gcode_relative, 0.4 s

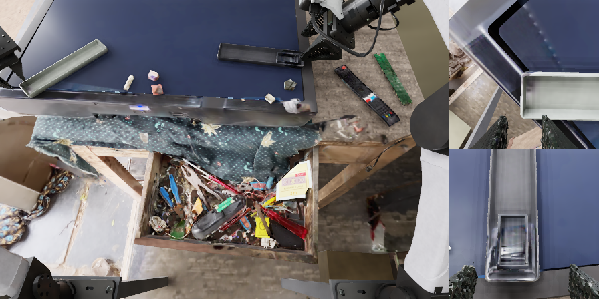R 503 -174 155, 14 59 -79, 99 -14 7, 68. L 394 430 158, 10 12 -99, 72 -69 -1, 27. Camera 53 2 552, 43 0 -90, 1 -100 0

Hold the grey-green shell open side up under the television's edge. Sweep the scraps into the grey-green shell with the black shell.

T1 G91 G1 X0.4 Y0.4 Z-0.1 A0.0 B-0.2 C0.0 S67.8
T2 G91 G1 X-0.5 Y0.5 Z-0.1 A0.0 B0.1 C0.1 S25.8
